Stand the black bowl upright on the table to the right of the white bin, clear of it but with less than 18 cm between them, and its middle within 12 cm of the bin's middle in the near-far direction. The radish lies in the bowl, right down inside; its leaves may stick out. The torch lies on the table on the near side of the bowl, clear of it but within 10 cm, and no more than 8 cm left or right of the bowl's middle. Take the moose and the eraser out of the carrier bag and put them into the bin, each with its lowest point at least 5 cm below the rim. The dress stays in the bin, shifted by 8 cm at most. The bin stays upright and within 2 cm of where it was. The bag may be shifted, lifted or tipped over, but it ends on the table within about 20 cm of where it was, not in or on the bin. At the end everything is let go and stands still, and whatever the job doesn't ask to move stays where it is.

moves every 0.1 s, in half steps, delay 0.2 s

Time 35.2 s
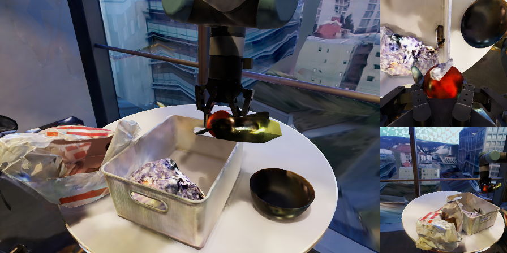C528 R522571372495597477590495457053

R651408503485498489490
R621426501488498493490
R587448500492500494490
R553472499
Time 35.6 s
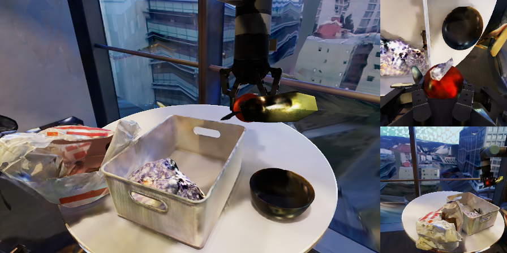C528 R537560373498596472590489458053

R529488497
R517498496
R512502497
R508504497
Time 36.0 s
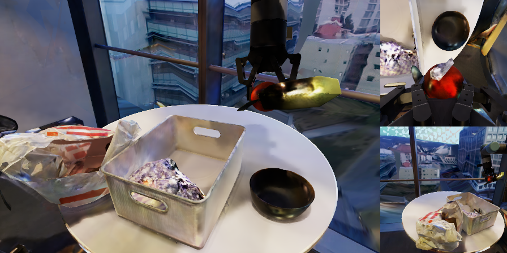C528 R545555373500595470590486458053

R505504498
hold
hold
hold
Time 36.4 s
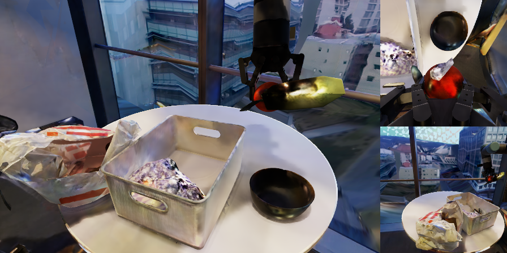C528 R546555372500595469590486458053

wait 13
R508516506
R531570513
R560646523
R586734528
R576710521
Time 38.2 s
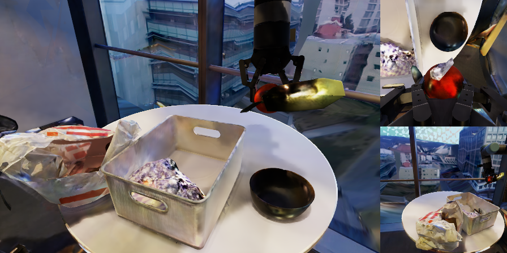C528 R547558373500595469590486458053

R583762514
R560702506
R562744498
R555770489498498504490
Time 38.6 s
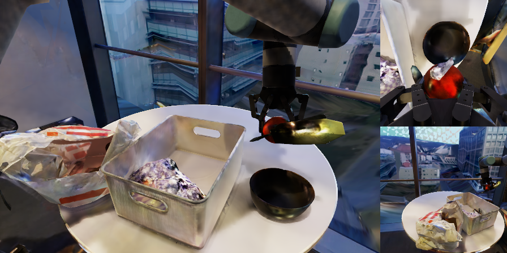C528 R556582377501595470590486458053

R542722488
R534722482
R521678481
R514630482
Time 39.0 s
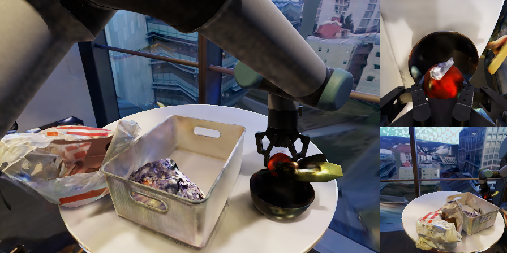C528 R563610377500595470590487459053

R508586486
R503552488
R502532490
R499522491
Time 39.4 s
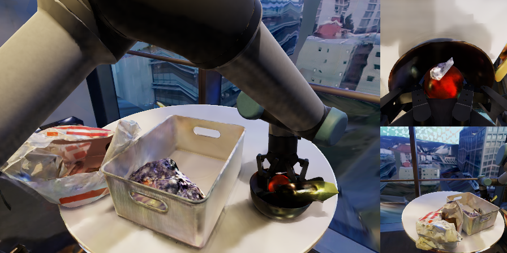C528 R565626376500595470590487459053

R499520491
R499518491
R499518491
R499518493
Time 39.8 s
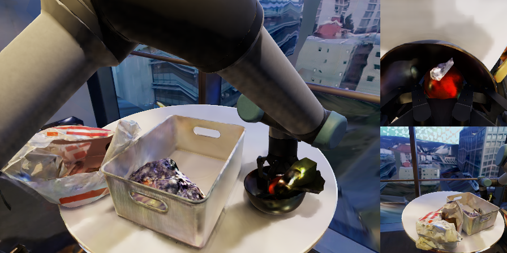C528 R565627376500595470590487459053

R497518492
R497516492
R497516492
R497516492
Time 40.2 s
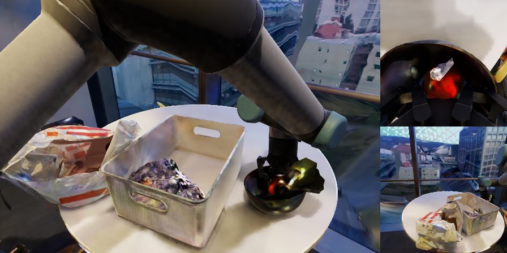C528 R565627376500595470590487459053

R497516492
R499516493497500501528
R499516493497500501528
R499516493497500501528
R497516492497500501528
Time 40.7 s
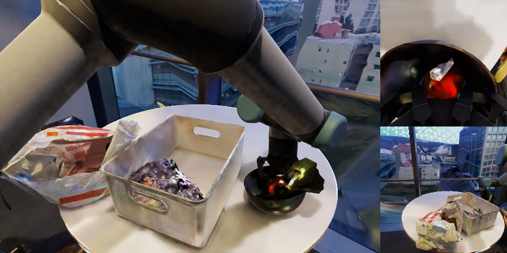C528 R565627376500595470590487459053

R497516492499500502524
R498514495499500502508
R500510496
R501506498
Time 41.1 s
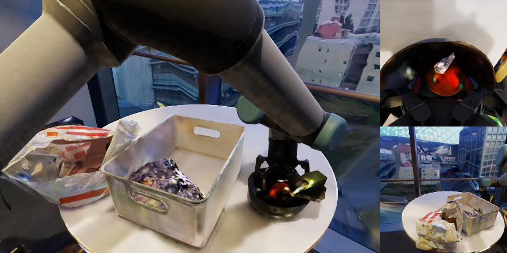C528 R565628375500595469590487459081

hold
hold
R502496501
R502496501
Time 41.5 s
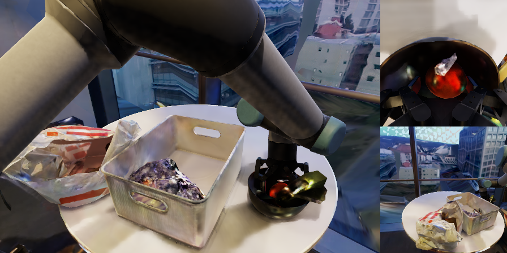C528 R565630375500595469590487459080

R502494501
R501454513
R501412529
R502372536500500500474
R502342540501500498474
R479334539499500493460
R453334539497500486460
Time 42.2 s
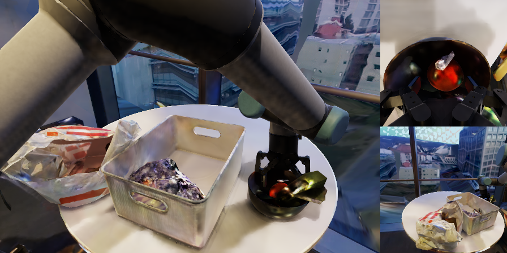C528 R565623376499595469591488459080

R422348541495498476465
R397360543494498469478
R412398534494498473490
R401406534494498469493
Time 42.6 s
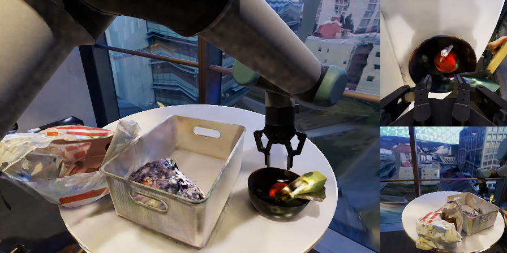C528 R561604381503595468590483460042

R394410535494498467500
R379404540493496465500
R369398542492496462500
R361394545491496459500
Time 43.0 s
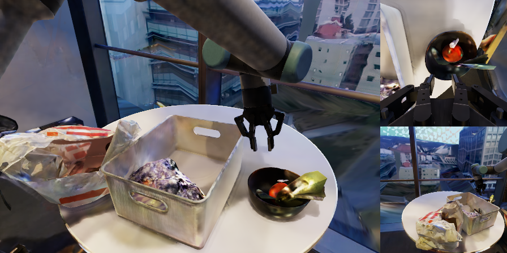C528 R549593385515593465587471461033

R394416535494496469500
R392416534494496469500
R389414536494496469500
R377406539493496465500
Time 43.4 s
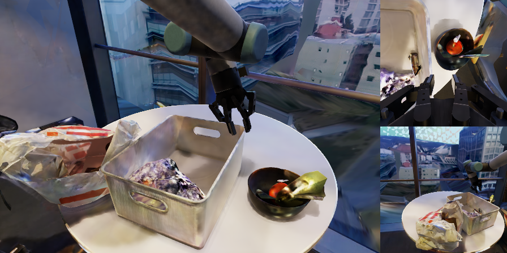C528 R534582390529588462583457464033

R400424531495498472500
R428444521496498479500
R456464512497500488500
R476478505499500493500
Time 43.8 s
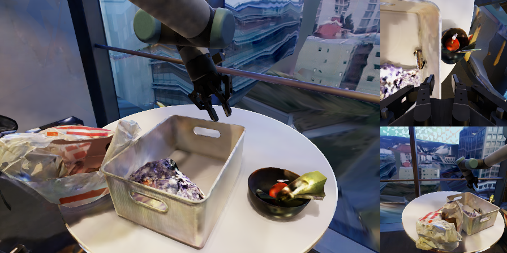C528 R522573394540583460577446466033

R486486503
R493488501
R497490503
R499494502
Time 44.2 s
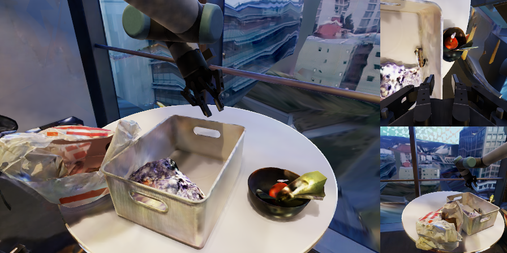C528 R518570395543581459575443467033

R500496500
hold
hold
hold
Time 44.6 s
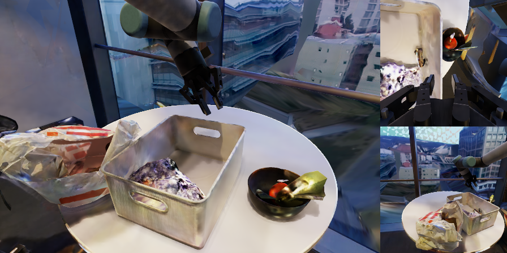C528 R517569395544580460575443466033

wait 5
R506528502
R514592504
R522680500500502500500
R522764490
R516732487
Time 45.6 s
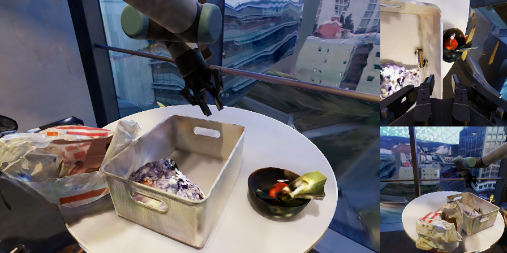C528 R518572396544581460575443466033

R510760472500504500500
R502752460
R499696462
R496662464
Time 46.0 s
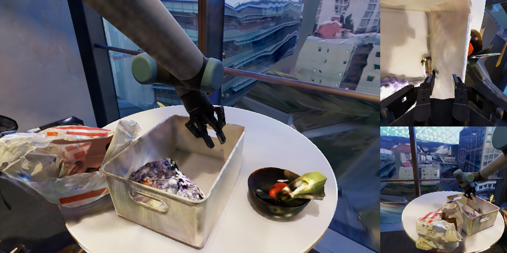C528 R521600395544581460574443465033

R494606473
R495566481
R495540487
R495524491
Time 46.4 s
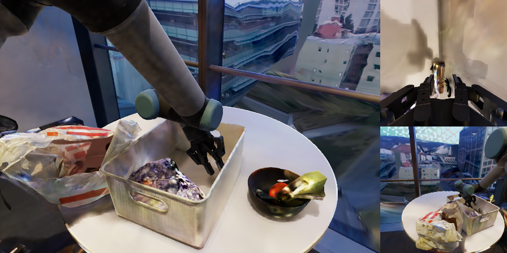C528 R521620391543581460574443464033

R496516494
R498512495
R498510495
R497506497
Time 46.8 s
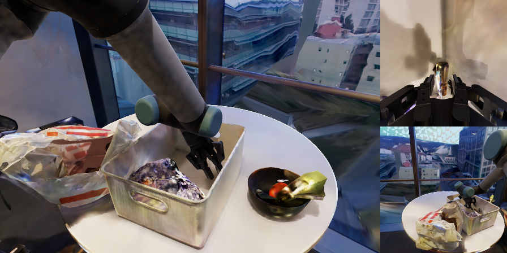C528 R521623391543581460574443464033

R499504497
hold
hold
hold
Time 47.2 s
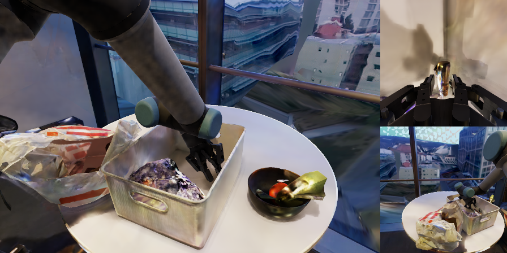C528 R520624390543581459574443465033

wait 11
R503500499
R503502499
R503504497
R503504497
R504506495501500498500
R502508494
R503510493
R501512492
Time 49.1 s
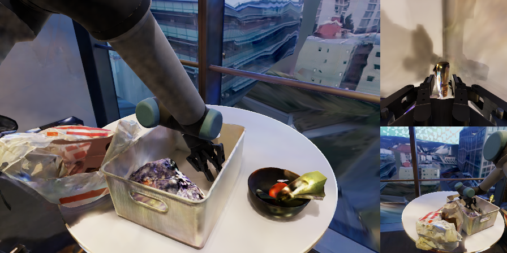C528 R521624390543581460574443464033

R501512492
R501512492
R501514492
R501514492
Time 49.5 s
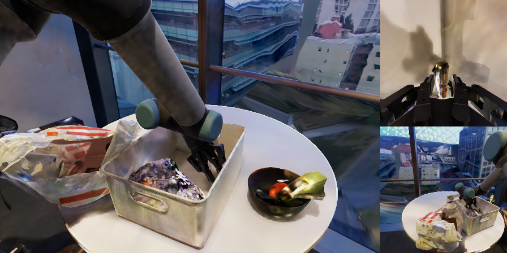C528 R521625389544581460573442464033

R501514492499502502500
R501514492
R499514491
R499516491
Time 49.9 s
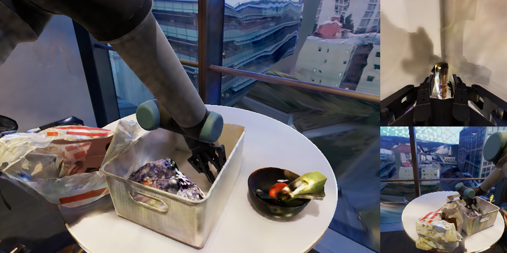C528 R522625389544581460573442464033

R499516491
R499516491
R499514493
R499514493
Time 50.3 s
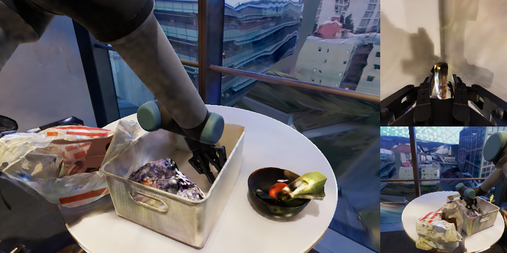C528 R522626388544581460573442463033

R499516493
R499516493
R501516494
R501516494
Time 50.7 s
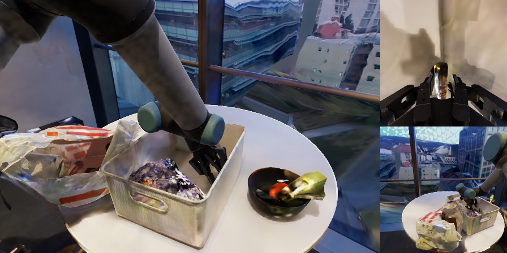C528 R523626388543581460573442463033

R501516494
R501516494
R499516493
R499516493
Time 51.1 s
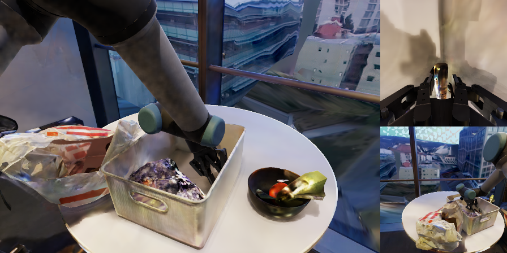C528 R523627388543581460573442463033

R499516493
R499516493
R501516492
R501516492
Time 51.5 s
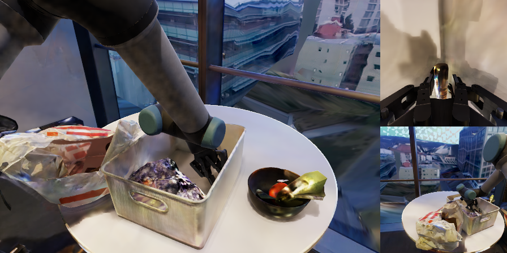C528 R524628387543581460573442463033

R501516492
R501516492
R499516491
R499518491
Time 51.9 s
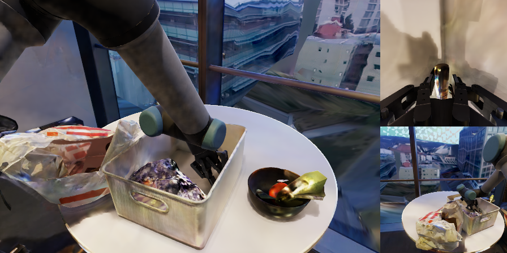C528 R524629387543581460573442463033

R499518491
R499518491
R501516492
R501514494
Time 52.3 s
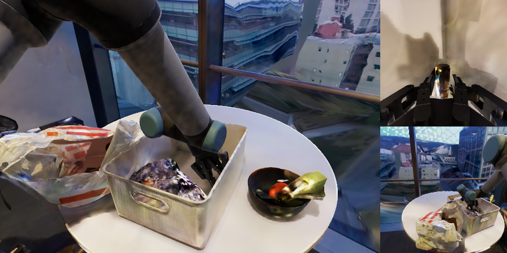C528 R524630386543581460573442463033

R498512495
R498512495
R498510495
R498510495
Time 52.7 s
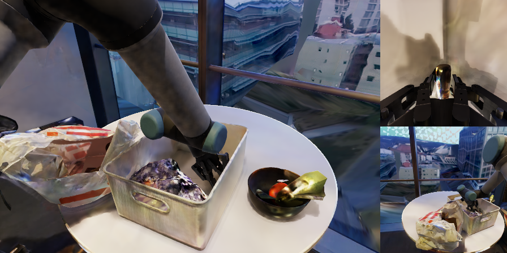C528 R525630386543581460573442463033

R497508497
R497506497
R497506497
R500500500
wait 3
R500500500500500500467
R500500500500500500467
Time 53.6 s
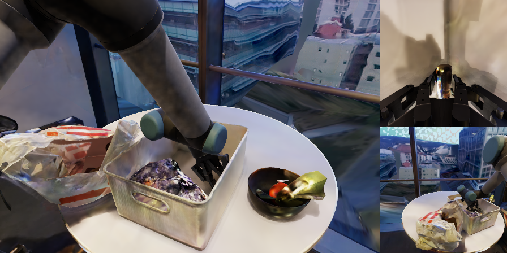C528 R525631386543581460573442463033

R500500500500500500467
hold
R498502499500500500472
R498502499500500500472
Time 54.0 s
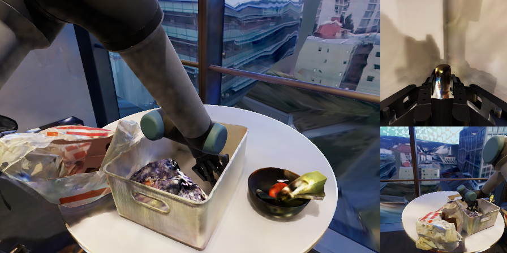C528 R525631386543581460573442463028

R498502499500500500472
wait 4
R489478506
R478454510
R472428514
R469404517
R474374515
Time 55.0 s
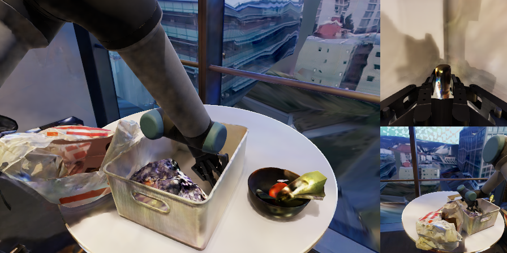C528 R524629386543581459573442463028

R479350513
R489330506
R495318502
R499354502
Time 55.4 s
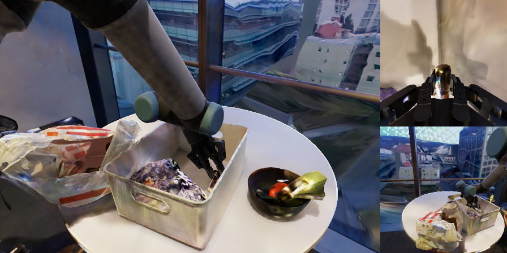C528 R521617387543580459573442464028

R510360487507504505490
R520364469512508512490
R537368444519514521490
R549368421527520529490
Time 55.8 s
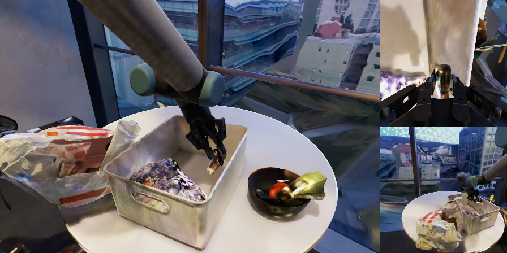C528 R521600386542581459574443463028

R559376401531522535490
R565382388534526538490
R551410411526520531490
R535434439519514521490
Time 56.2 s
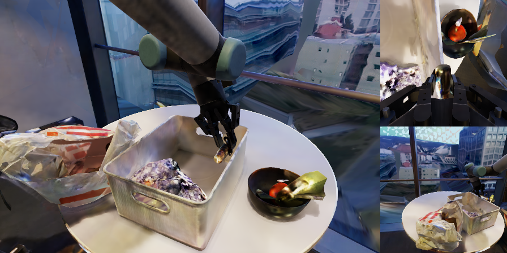C528 R526586378529588464576455453028

R519458465511508511490
R510474482507504505490
R505482493
R503486499
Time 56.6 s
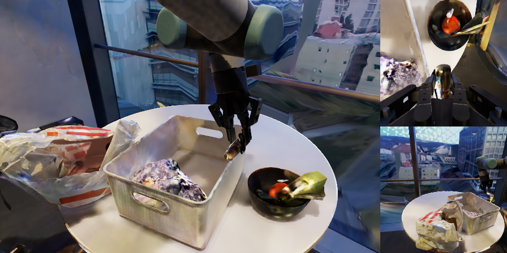C528 R531578369517594470577468444028

R500488500
R499490502
R499494502
hold
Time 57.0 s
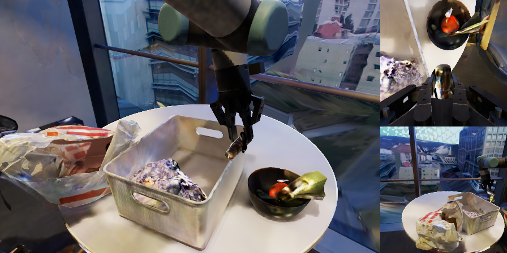C528 R532576368516594471577469443028

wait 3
R512538492502502505490
R539628469511510520490
R564736432522522540490
R559722434521520537490
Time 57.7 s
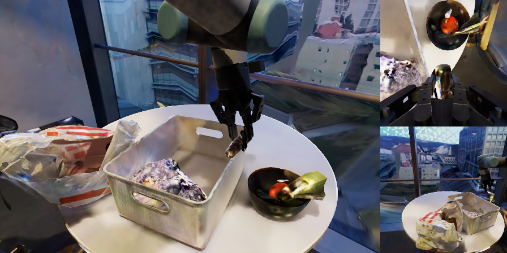C528 R532576368516595472577470443028

R560782404532528548490
R540716421526522537490
R532734409532526537490
R520702417530522532490
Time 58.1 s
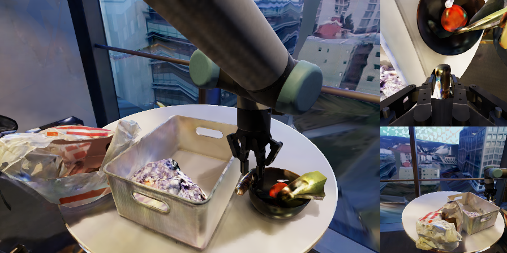C528 R540602361500598480575487435028

R510654435522518525490
R502604455514512517490
R498560473509506510490
R495534485504504506490
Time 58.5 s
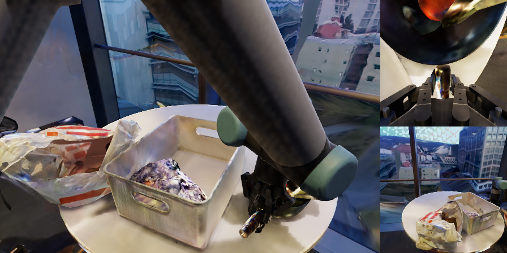C528 R543625352486599492569504428028

R496520490
R496512494
R495506496
hold
